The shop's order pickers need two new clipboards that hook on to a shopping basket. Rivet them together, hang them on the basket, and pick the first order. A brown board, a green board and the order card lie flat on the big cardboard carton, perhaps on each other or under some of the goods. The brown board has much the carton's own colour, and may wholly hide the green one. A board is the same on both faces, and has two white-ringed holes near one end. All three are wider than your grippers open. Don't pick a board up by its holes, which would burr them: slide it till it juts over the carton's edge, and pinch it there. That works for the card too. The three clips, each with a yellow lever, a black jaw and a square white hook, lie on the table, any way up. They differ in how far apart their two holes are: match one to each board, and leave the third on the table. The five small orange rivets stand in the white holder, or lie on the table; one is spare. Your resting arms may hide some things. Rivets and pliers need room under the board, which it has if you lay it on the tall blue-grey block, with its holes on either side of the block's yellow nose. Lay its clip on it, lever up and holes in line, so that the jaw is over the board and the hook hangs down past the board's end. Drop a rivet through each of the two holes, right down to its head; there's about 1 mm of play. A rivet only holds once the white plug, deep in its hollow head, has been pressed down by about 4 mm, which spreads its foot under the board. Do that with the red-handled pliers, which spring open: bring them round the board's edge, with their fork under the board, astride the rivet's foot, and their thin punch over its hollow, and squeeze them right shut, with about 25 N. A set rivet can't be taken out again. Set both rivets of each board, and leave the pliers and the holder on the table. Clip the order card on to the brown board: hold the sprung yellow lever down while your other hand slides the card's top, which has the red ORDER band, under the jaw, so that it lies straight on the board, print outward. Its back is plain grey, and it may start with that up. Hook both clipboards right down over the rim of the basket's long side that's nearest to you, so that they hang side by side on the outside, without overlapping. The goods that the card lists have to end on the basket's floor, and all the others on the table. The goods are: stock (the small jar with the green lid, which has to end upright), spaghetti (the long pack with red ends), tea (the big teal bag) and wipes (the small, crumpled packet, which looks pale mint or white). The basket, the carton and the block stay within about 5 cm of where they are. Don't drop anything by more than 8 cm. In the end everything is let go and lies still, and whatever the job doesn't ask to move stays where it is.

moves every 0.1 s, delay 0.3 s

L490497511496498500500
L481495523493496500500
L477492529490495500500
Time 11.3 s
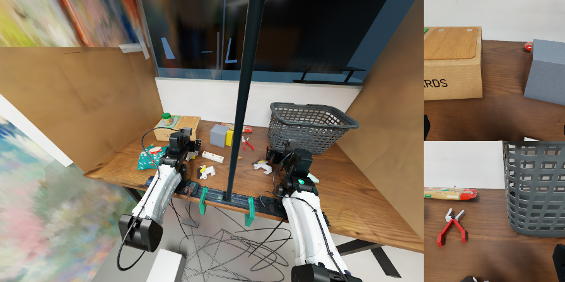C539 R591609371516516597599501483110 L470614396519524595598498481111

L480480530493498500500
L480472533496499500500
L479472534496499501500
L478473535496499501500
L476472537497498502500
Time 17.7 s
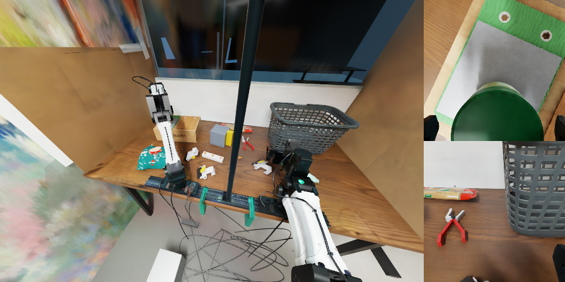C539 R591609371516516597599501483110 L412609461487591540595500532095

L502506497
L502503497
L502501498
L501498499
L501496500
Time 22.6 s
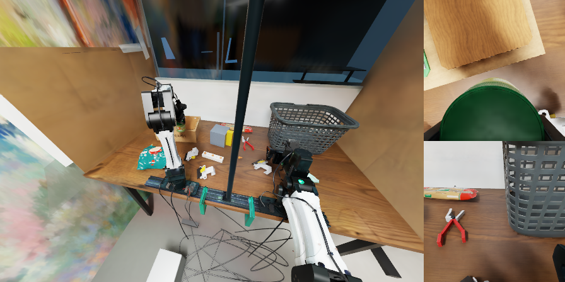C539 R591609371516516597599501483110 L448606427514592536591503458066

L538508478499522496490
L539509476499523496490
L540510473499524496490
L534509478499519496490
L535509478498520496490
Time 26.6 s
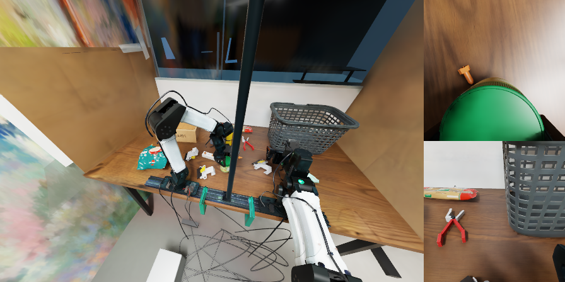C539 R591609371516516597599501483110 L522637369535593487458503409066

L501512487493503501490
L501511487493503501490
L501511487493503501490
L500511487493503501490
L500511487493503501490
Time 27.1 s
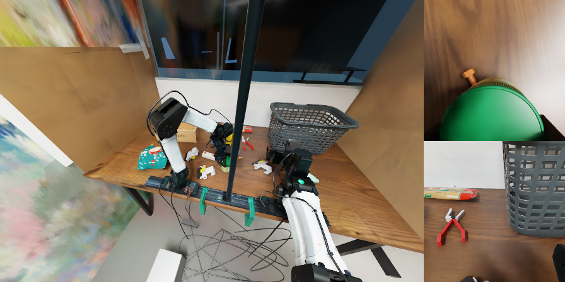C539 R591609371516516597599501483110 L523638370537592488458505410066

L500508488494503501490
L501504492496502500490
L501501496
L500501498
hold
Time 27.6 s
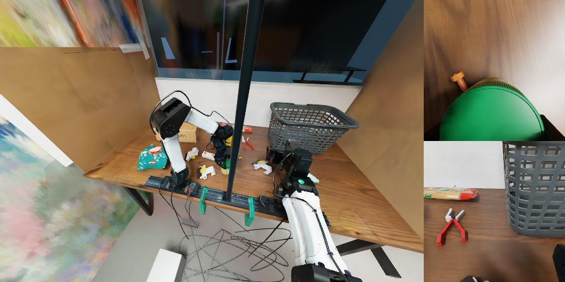C539 R591609371516516597599501483110 L523641367535592483456500410066

hold
hold
hold
L500500500501500500525
L500500500501500500525
L499500500501500500516
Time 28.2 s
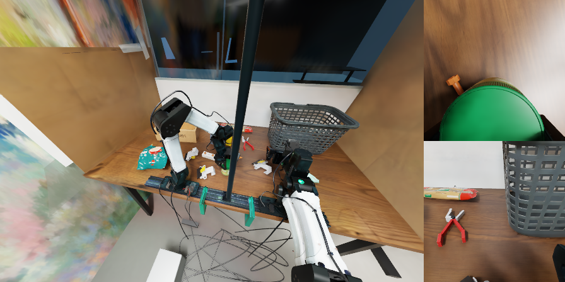C539 R591609371516516597599501483110 L523641366536591481455499411066

hold
hold
hold
L500484502
L499469502
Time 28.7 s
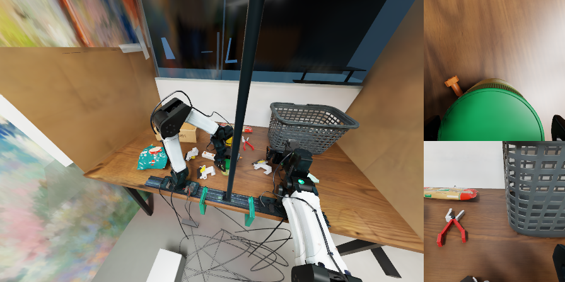C539 R591609371516516597599501483110 L523641366536591481455499411090

L496457518502493498500
L497451537506488494500
L491460547506484493500
L487470548505483494500
L485476546505484495500
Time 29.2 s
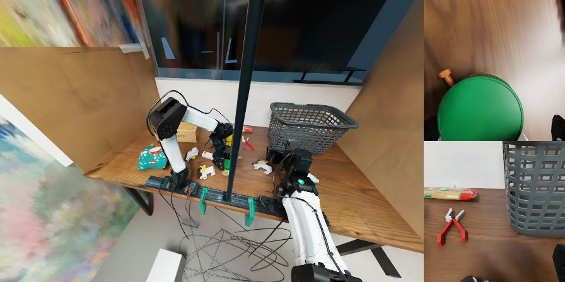C539 R591609371516516597599501483110 L520635366533592479457495410090

L484477545504484495500
L484476545505484495500
L484476545505484495500
L483478545504484495500
L482479545504483495500
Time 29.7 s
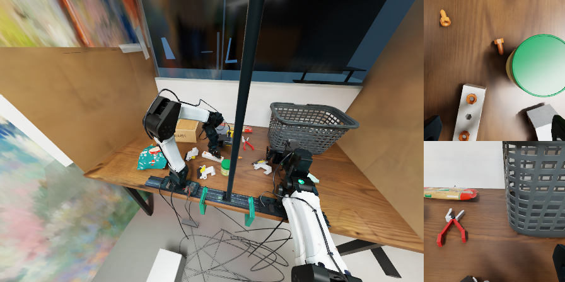C539 R591609371516517597599501483110 L513628382540591492480500402090

L482482544503483496500
L482485544502483496500
L482486546501482496500
L482486546502481496500
L482486547502481496495
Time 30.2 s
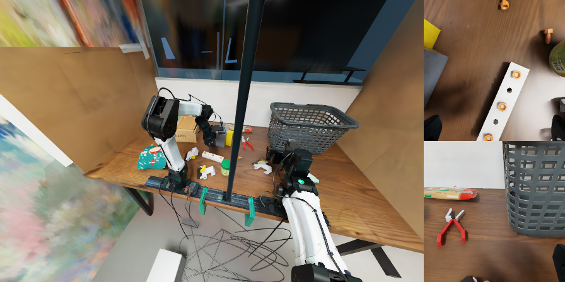C539 R591609371516517597599501483110 L505622398544589505501505400090

L480487547502480496495
L479487548502480495500
L478488547502480495500
L478487548502480496500
L479488546501480496500
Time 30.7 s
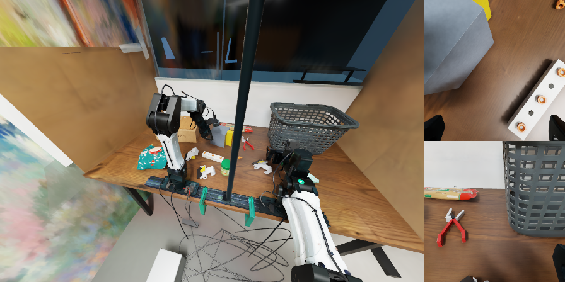C539 R591609371516517597599501483110 L497620413545588517524507403086

L478488547501480496500
L476489548502479496500
L474490548502479496500
L473491547501478497500
L472491547501478497500
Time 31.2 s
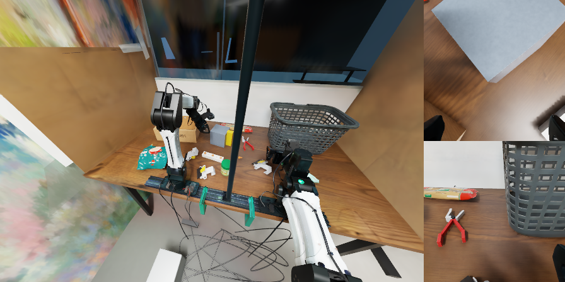C539 R591609371516517597599501483110 L490618429544585529545507411086

L472492547502478498500
L470492548502478498500
L469493548502477498500
L468493547502477498500
L468494546501477498500
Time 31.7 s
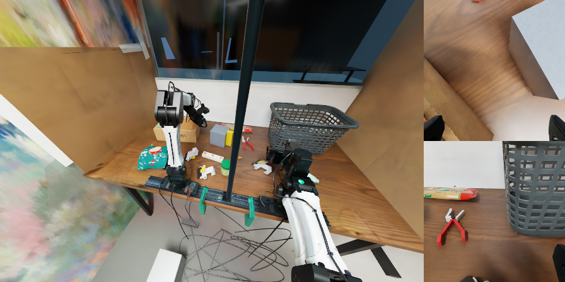C539 R591609371516517597599501483110 L483616445540583540564507423086

L467494547501477497500
L467495547502477498500
L466496547502476498500
L466497547502476498500
L465498546502476498500
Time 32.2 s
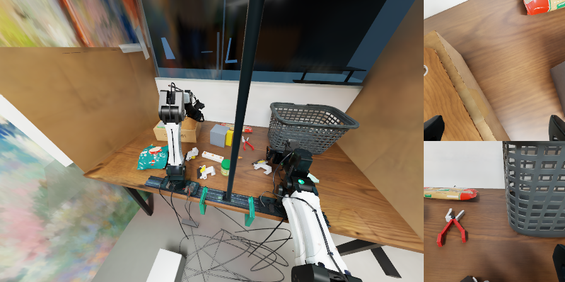C539 R591609371516517597599501483110 L475616461532581550580505440086

L464499546502476498500
L463499545502476497500
L464500542502477498500
L470500529501482498500
L472501524500483499500
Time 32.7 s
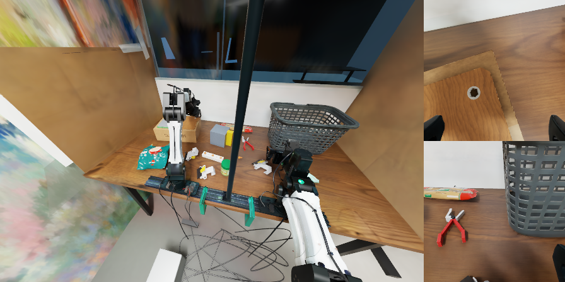C539 R591609371516517597599501483110 L467616478522578558592503460086

L474500522500485499500
L474500523501485500500
L475502520501486500500
L476502517501488500500
L477501514500489500500
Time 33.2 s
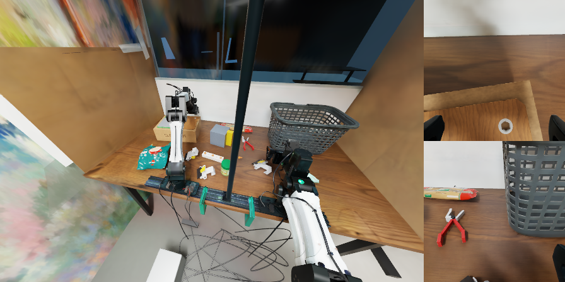C539 R591609371516517597599501483110 L461616489515577562597501476086

L477500513500490500500
L478500513501490501500
L478501513501490501500
L479502511500490501500
L481502508500492501500
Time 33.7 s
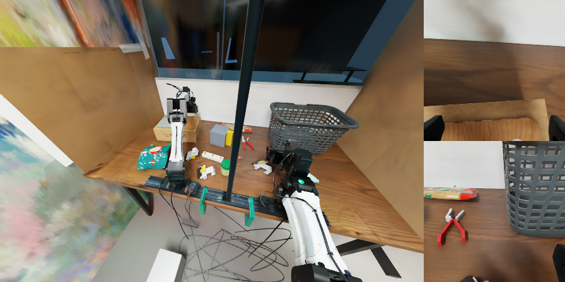C539 R591609371516517597599501483110 L459617493512577563599499483086

L482502506500493501500
L482501504500494501500
L482501504501494501500
L483502504500494501500
L483502503500494501500
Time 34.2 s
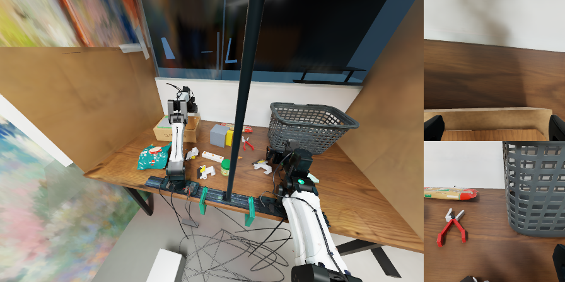C539 R591609371516517597599501483110 L458617496510577564599499486086

L486502503500495501500
L491501502500497501500
L497500502
hold
hold
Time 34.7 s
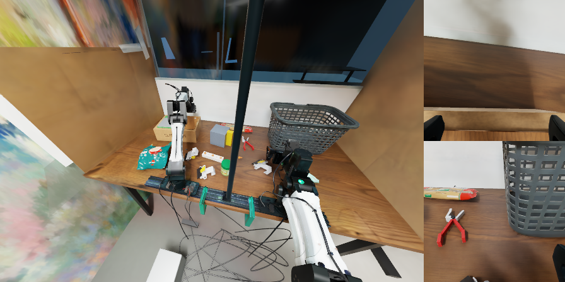C539 R591609371516517597599501483110 L454618496506577564600499491086

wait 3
L501511498498500500500
L501521495497500500500
L501525496
L501527495497500500500
L501518497
L502518496
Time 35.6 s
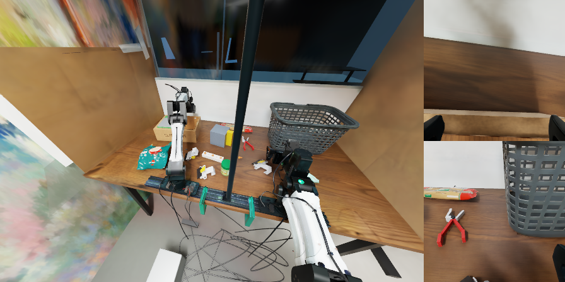C539 R591609371516517597599501483110 L453620497505577564600500492086

L502515495
L502513495
L502514492
L502516489497500499500
L502516485496501499500
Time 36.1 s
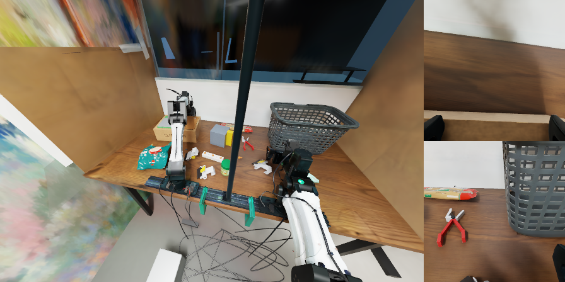C539 R591609371516517597599501483110 L453626498505576565600500492086

L502516482495501499500
L502516480494501499500
L501516478494500499500
L501516478494501499500
L501516477494501499500
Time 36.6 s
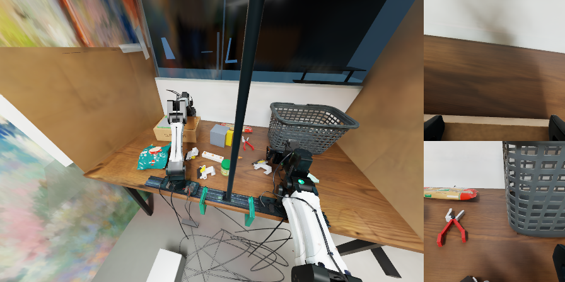C539 R591609371516517597599501483110 L453626498504574568600501492086

L502516477493502499500
L502516476493502499500
L501516475493502499500
L501516473493503499500
L502517472494504498500
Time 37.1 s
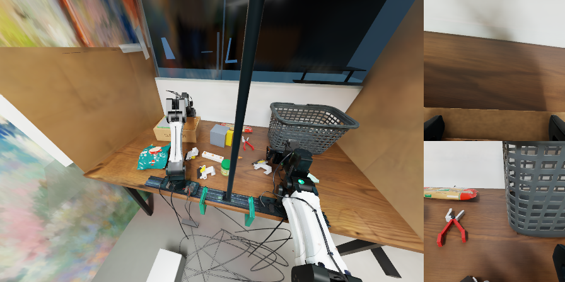C539 R591609371516517597599501483110 L453626495504573568600502492086

L503516471494506498500
L503517470493507498500
L504517471493507498500
L504517475494506498500
L504517476494505498500
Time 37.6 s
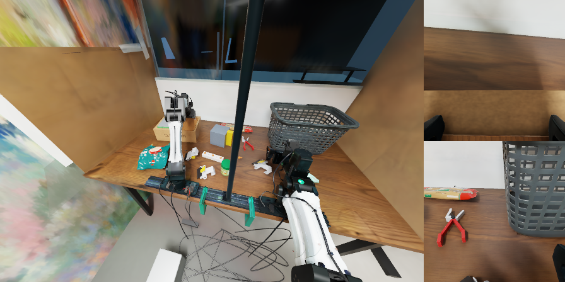C539 R591609371516517597599501483110 L453626490506574568599503488086

L504517476494506498500
L505517474493506497500
L504517476493505497500
L506516478494506497500
L507515478495508498500
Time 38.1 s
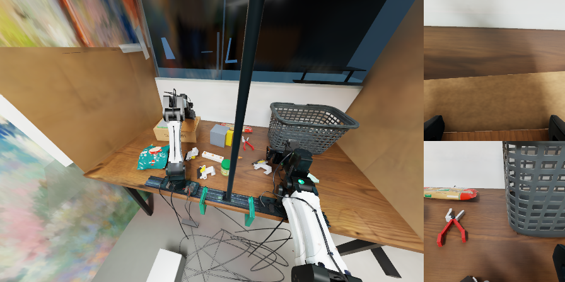C539 R591609371516517597599501483110 L453626487509573567598504483086

L507516479494507498500
L507516480494505498500
L506516482494504498500
L506516482494504498500
L506516482494504498500
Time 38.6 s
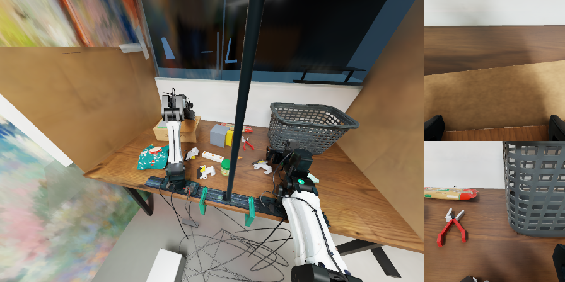C539 R591609371516517597599501483110 L453626485512573567598503479086

L506516482494504498500
L506514485495503498500
L504514489495502498500
L504514490495501498500
L504514491495501498500
L504514491495500498500
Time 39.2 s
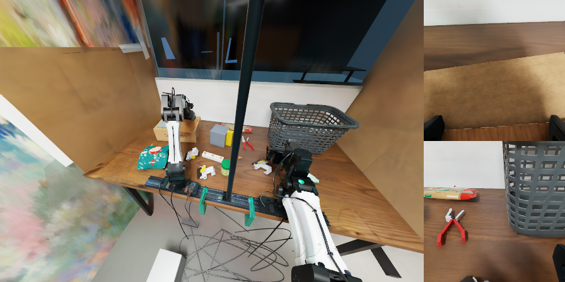C539 R591609371516517597599501483110 L454625483514573567597504476086

L503514492495500498500
L504496495495500498500
L505479497495500498500
L507468491498500504500
L509459490503500511500
L508457480506501519500
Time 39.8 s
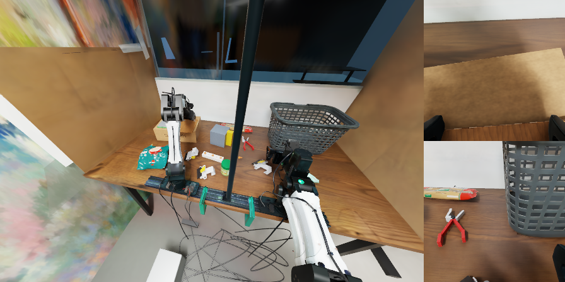C539 R591609371516517597599501483110 L454625481515576563597502475086

L511454473509502525500
L509456470510503529500
L505460471511502530500
L502468470510501531484
L500473468509501531484
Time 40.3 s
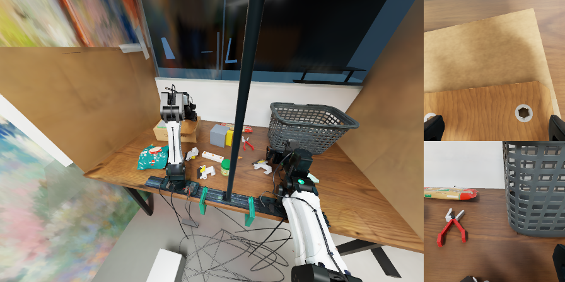C539 R591609371516517597599501483110 L459622469506583556595513472086

L501475468509501531493
L500475468510501531500
L500476468510500531500
L500477468510500531500
L500479468510500531500
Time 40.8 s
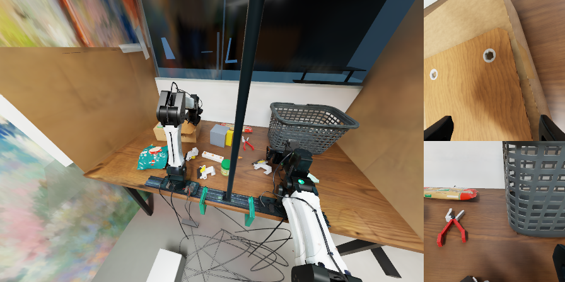C539 R591609371516517597599501483110 L463620452482579558583544465070

L500481467510499531500
L500484469510499529500
L499484474511498525500
L498483480511498521500
L497478491511497514500
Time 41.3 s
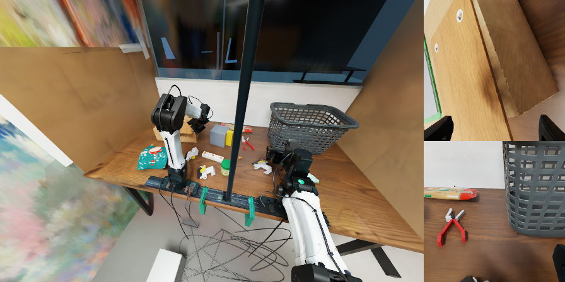C539 R591609371516517597599501483110 L467622436460568562558571460070

L499478494511497511500
L501479495511498510500
L503482494511499509500
L502482496511498508500
L502481497510498506500
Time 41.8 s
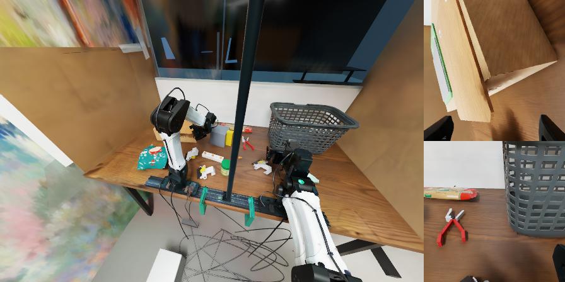C539 R591609371516517597599501483110 L467625427447557563540582460070

L503481498510498505500
L503483498510498505500
L503484498510498505500
L503485498510498504500
L503484501510498502500
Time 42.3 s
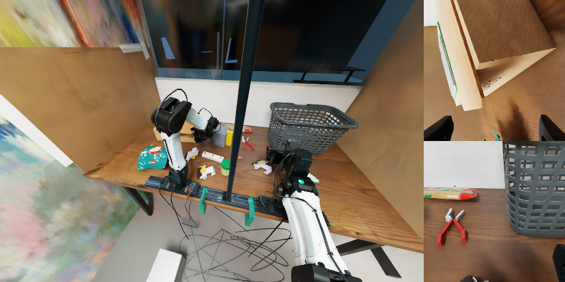C539 R591609371516517597599501483110 L468626423443551565531586460070

L503484504509498500500
L503483505509498500500
L503484505509498499500
L503484505509498499500
L503484505509498499500
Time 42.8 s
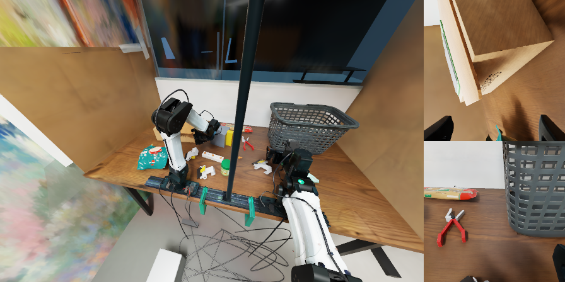C539 R591609371516517597599501483110 L468626421441548566527588460070

L503485505508498499500
L502488504506499499500
L502490504505499499500
L502492503503500499500
L502496502
L502497502
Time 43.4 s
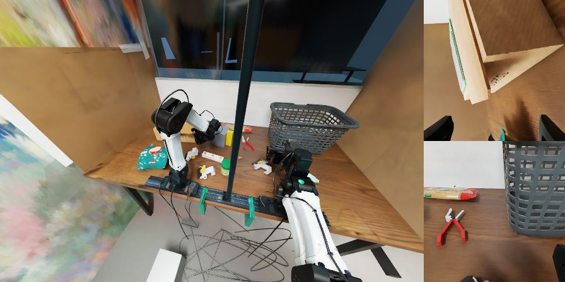C539 R591609371516517597599501483110 L468624421440543567527590466070

L502498502
L502498502
L502499502
L502499502
L502499502
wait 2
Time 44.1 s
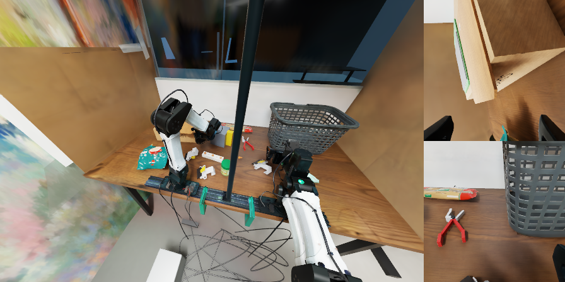C539 R591609371516517597599501483110 L468622422440542568528591468070

hold
hold
hold
L495508504499500500485
L491514508499500500485
L489517505497500502492
